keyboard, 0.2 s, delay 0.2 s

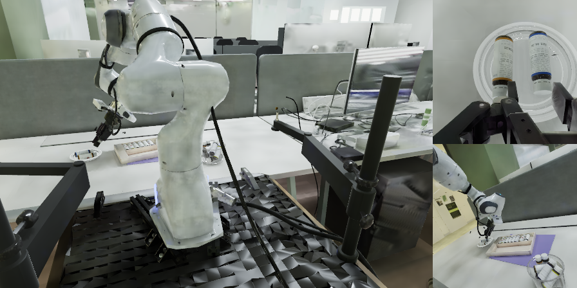R -549 465 1144, -55 75 -36, -53 1 85, 32. Camera 525, 0 38 93, 100 0 0

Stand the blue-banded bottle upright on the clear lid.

-
